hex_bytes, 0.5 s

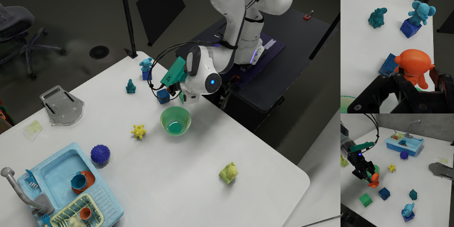R 11 816 725, -41 68 61, 58 -32 75, 48. Camera 989, 0 83 56, 100 0 0

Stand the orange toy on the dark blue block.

7E47D396977C9C59DEE7B
